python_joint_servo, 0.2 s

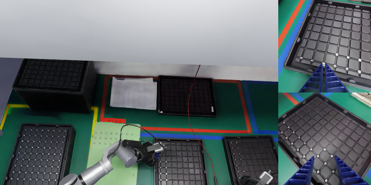R joints 24 -34 -25 -121 -20 61 -52, 263 -567 107, 53 -47 -71, -67 -74 0, 47. L joints -42 22 -46 -83 58 50 121, 390 -98 57, 18 -69 -70, -97 -25 0, 7. Camera 66 33 1302, 50 -1 -87, 3 -100 2
right.servo_j([0.415, -0.590, -0.429, -2.109, -0.345, 1.069, -0.902])
right.gripper.move(0.047)
left.servo_j([-0.738, 0.391, -0.800, -1.442, 1.005, 0.866, 2.106])
left.gripper.move(0.007)

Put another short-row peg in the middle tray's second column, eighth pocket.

left.servo_j([-0.761, 0.352, -0.811, -1.382, 1.006, 0.852, 2.123])
left.gripper.move(0.004)
